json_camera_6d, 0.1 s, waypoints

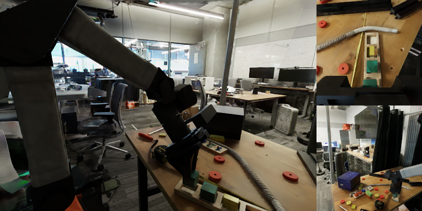R 81 178 417, 54 83 -13, -53 22 -82, 30. Camera 316, 1 -98 -22
{"arm": {"position": [0.081, 0.178, 0.417], "rotation": [0.653, -0.509, -0.560, -0.530, 0.219, -0.819], "gripper": 0.030}}

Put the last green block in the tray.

{"arm": {"position": [0.079, 0.180, 0.412], "rotation": [0.653, -0.512, -0.559, -0.527, 0.223, -0.820], "gripper": 0.000}}
